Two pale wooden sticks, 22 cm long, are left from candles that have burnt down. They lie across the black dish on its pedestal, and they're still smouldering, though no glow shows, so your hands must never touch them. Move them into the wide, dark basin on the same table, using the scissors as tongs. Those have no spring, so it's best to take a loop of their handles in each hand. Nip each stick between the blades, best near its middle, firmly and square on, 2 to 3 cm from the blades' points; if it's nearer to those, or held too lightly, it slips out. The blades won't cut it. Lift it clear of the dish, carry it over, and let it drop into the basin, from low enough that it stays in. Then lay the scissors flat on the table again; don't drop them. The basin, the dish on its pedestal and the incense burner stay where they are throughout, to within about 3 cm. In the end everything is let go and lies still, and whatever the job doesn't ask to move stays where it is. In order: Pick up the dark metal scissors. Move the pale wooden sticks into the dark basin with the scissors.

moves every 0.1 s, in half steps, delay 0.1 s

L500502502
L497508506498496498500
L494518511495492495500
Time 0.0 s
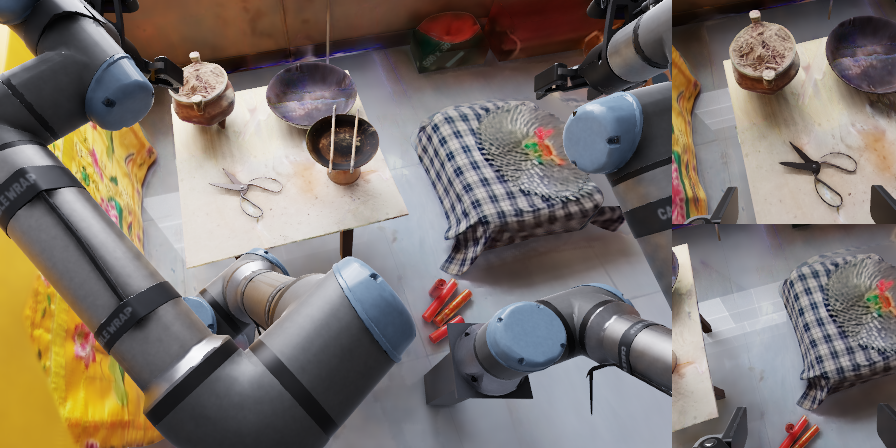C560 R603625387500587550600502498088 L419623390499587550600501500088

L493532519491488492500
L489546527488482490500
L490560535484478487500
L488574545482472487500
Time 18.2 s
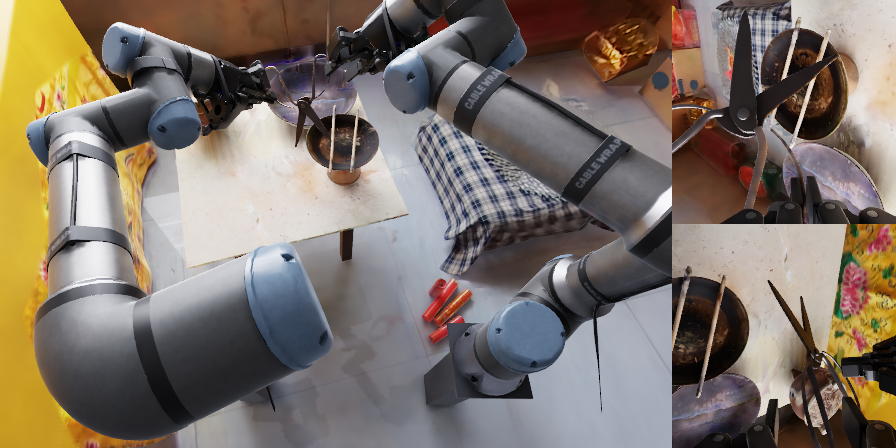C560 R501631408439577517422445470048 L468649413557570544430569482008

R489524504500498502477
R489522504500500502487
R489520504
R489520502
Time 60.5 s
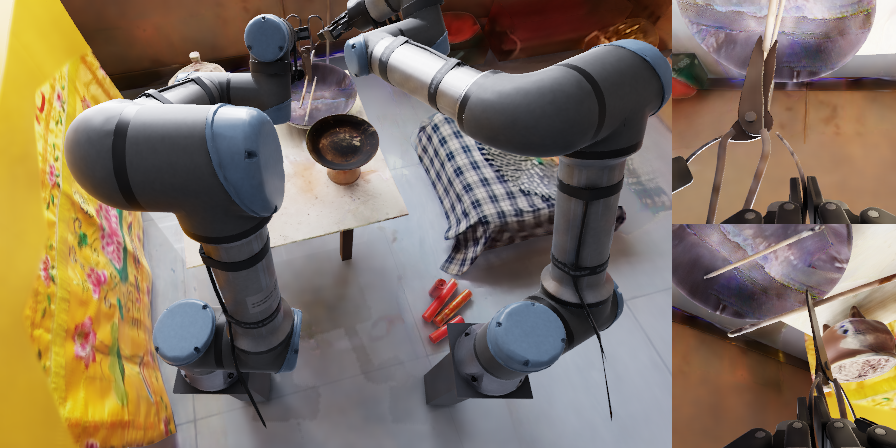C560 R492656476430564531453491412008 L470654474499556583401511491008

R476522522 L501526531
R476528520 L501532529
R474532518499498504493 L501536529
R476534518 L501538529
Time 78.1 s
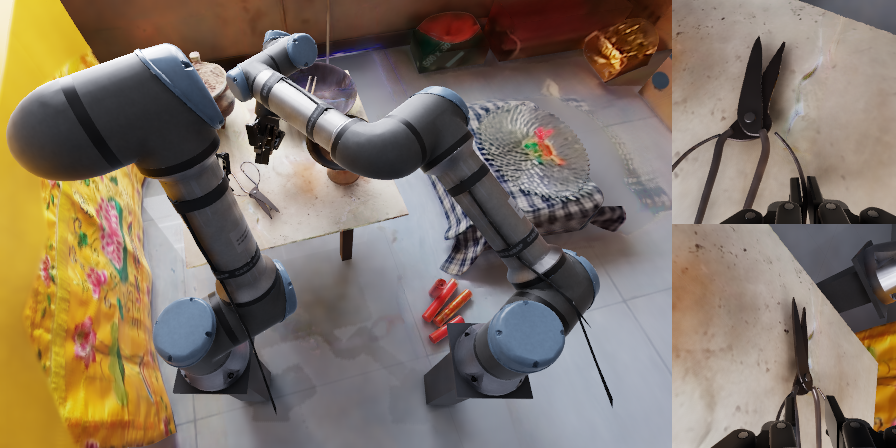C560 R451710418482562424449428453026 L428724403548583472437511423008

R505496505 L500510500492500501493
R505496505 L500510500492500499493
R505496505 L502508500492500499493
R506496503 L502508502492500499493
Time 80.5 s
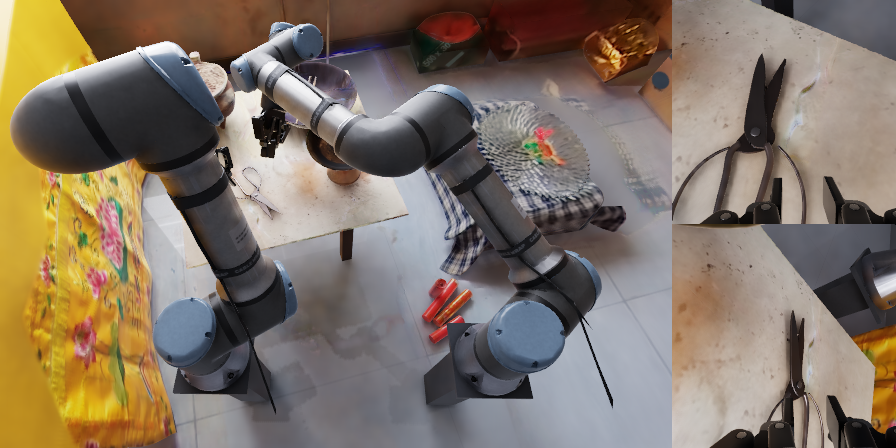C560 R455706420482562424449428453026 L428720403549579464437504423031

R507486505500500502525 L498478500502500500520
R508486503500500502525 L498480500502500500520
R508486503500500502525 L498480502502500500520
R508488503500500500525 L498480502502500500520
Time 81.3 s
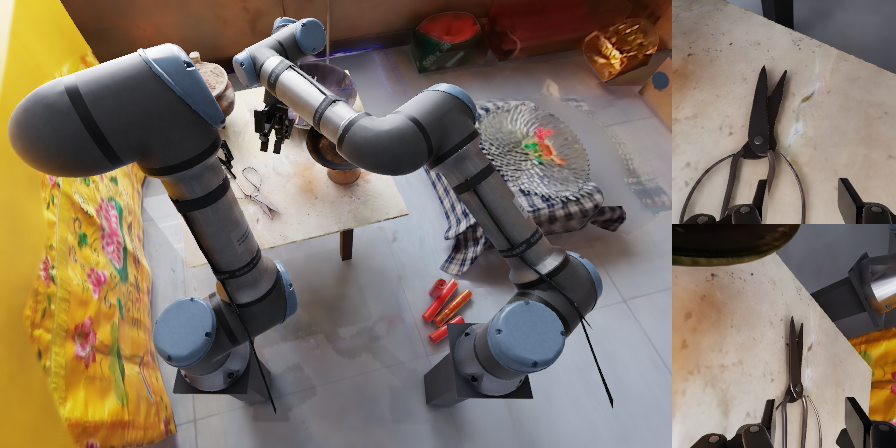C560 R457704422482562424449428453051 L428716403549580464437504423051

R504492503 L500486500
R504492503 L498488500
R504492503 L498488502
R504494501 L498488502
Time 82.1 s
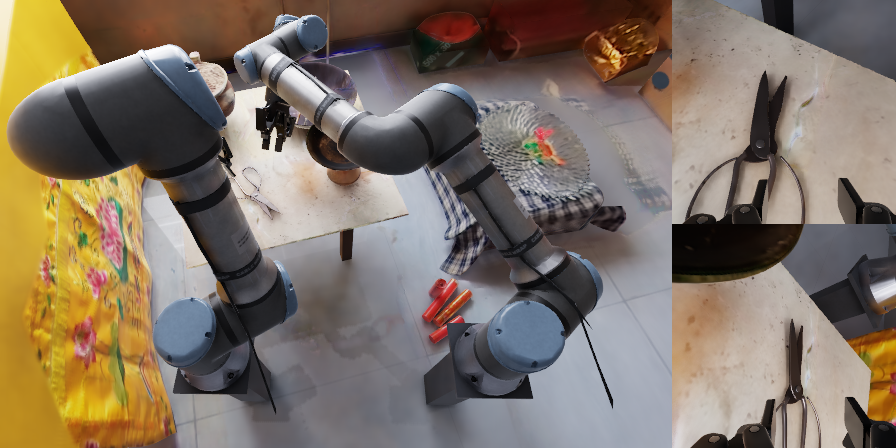C560 R458703422482562424449428453051 L428713403549580464437504423051

R504492501 L500490500
R504492501 L498488500
R502492502 L498490502
R502492500 L498492502
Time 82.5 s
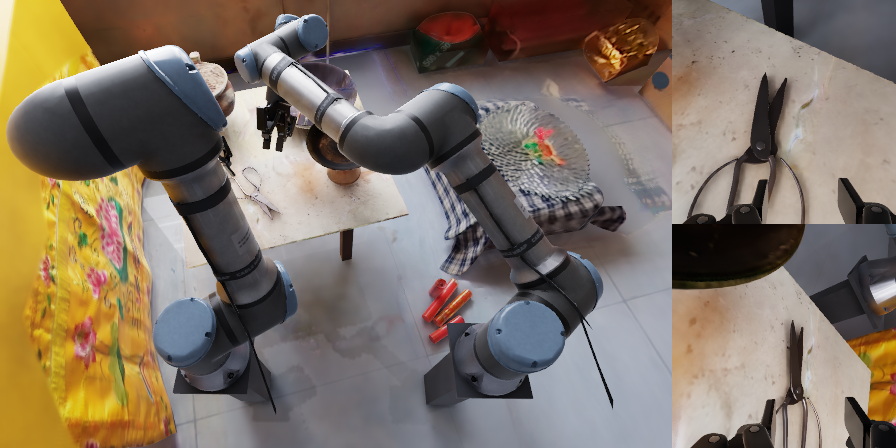C560 R459703422482562423449428453051 L428712403549580464437504423051

R500494500 L498494502
R500496500 L498496502
R500496500 L500496500
R500496500
R500496500
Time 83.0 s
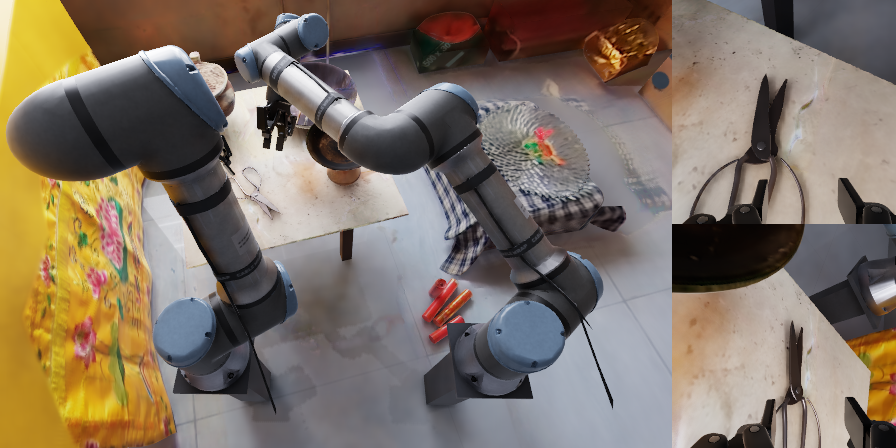C560 R459702423482562424449428453051 L428712403549580465437505423051

hold
hold
hold
hold
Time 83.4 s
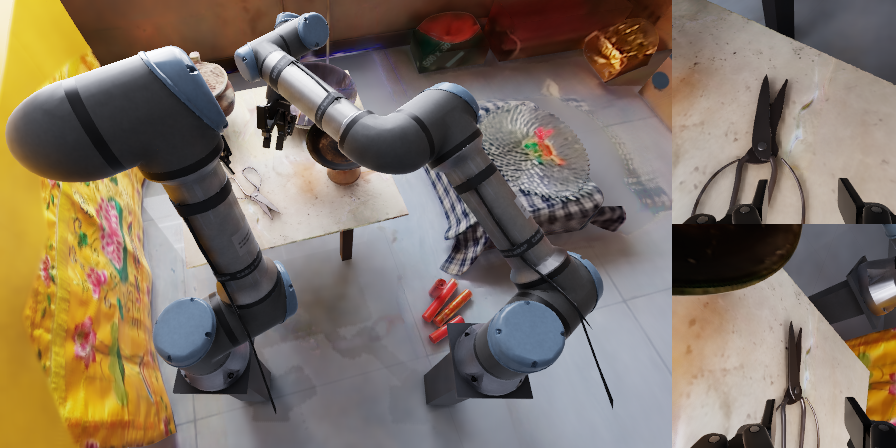C560 R459702423482562424449428453051 L428711403549580465437505423051

hold
hold
hold
hold
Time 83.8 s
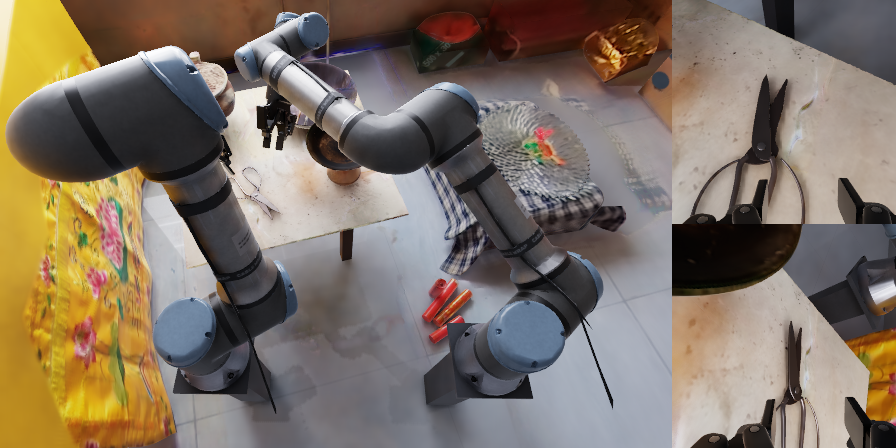C560 R459702423482562424449428453051 L428711403549580465437505423051

hold
hold
hold
hold
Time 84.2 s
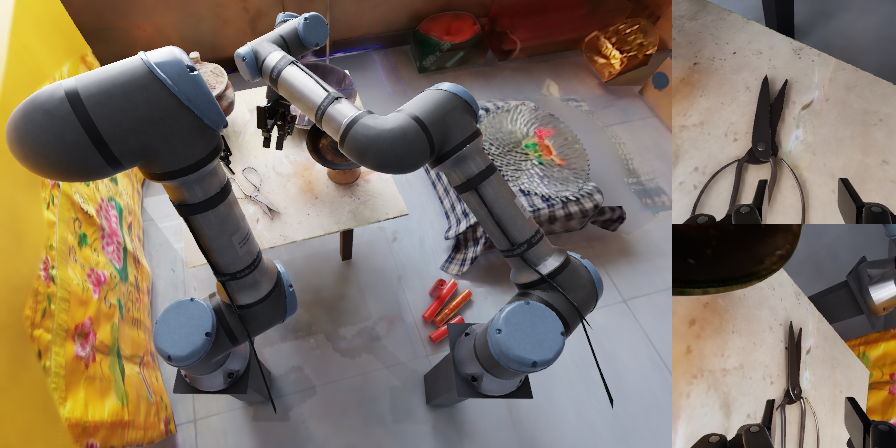C560 R459702423482562424449428453051 L428711403549580465437505423051

hold
hold
hold
hold
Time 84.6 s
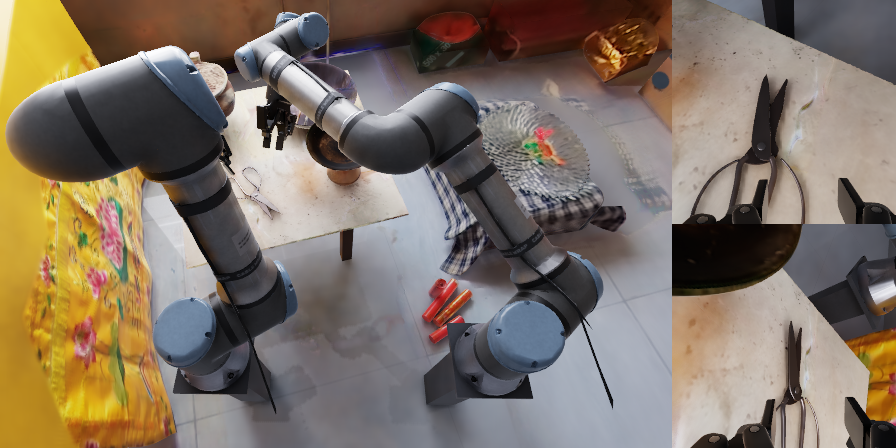C560 R459702423482562424449428453051 L428711403549580465437505423051

done
